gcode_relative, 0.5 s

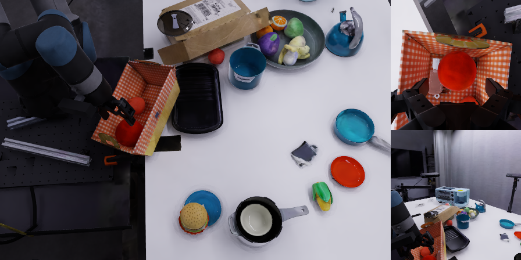R 262 -155 99, 28 -14 -95, -85 42 -31, 85. Camera 450 -618 926, 2 45 -89, 100 -6 -1

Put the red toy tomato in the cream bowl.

G91 G1 X6.1 Y-3.4 Z-22.8 A0.1 B0.0 C0.8 S84.9
